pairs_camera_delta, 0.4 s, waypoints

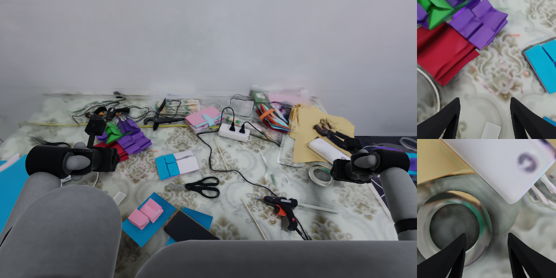R 467 125 739, 8 27 96, 98 13 -12, 42. L -311 61 650, 5 7 100, 100 7 -6, 50. Base. Camera 654, 1 -70 -72

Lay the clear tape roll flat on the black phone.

R: position x=+0 y=+10 z=+27 rotation rx=+0.0 ry=+0.1 rz=+0.0 grip=+1 | L: position x=+0 y=+0 z=+0 rotation rx=-0.1 ry=+0.1 rz=+0.0 grip=+2 | base forward=+0 left=+0 turn_left=+0.0
